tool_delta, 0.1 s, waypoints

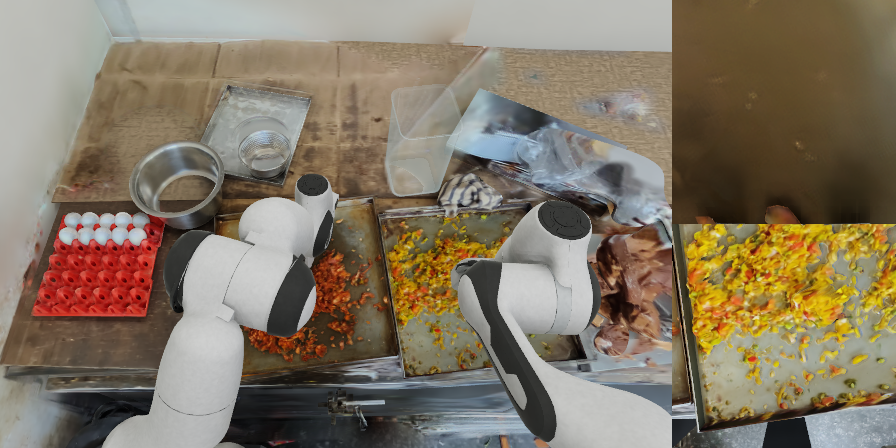R 299 844 316, -1 100 1, 100 1 -4, 78. L -60 1150 573, 0 100 0, 34 0 94, 29. Camera 1164, -1 88 48, 100 1 0

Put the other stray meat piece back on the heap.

R500500500500500500501 L500500500500500500501
